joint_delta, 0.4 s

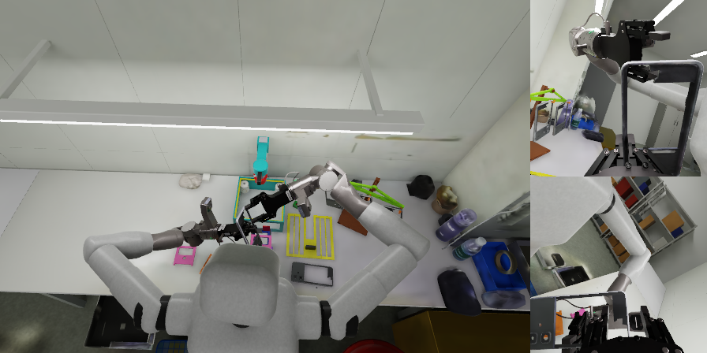R joints 102 51 -98 -98 65 -45 64, 297 -2 414, -44 87 -21, 50 44 75, 43. L joints -75 52 117 -105 -107 -34 -61, 298 -6 295, -10 -90 42, -90 26 36, 6. Camera -126 -46 1235, 57 1 -82, 3 -100 1

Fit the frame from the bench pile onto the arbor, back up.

R504500494500501498499501 L555490470475469478522494
